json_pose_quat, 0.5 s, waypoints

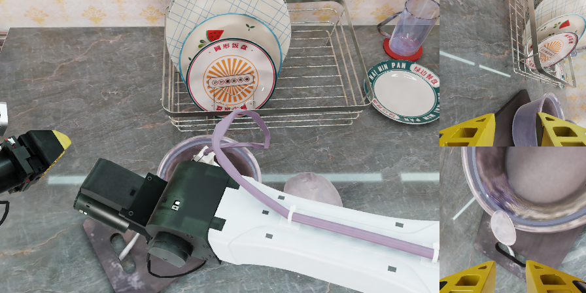R 213 87 155, 43 18 -88, -54 -74 -41, 21. L 331 265 155, 69 -59 -42, -2 -59 81, 30. Camera -9 5 707, 52 0 -85, 0 -100 0
{"right": {"position": [0.213, 0.087, 0.155], "rotation": [0.162, -0.914, 0.325, -0.179], "gripper": 0.021}, "left": {"position": [0.331, 0.265, 0.155], "rotation": [0.422, 0.826, 0.162, 0.338], "gripper": 0.030}}

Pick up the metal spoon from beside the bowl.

{"right": {"position": [0.187, 0.125, 0.126], "rotation": [0.099, -0.928, 0.275, -0.229]}, "left": {"position": [0.330, 0.265, 0.154], "rotation": [0.423, 0.827, 0.164, 0.334]}}
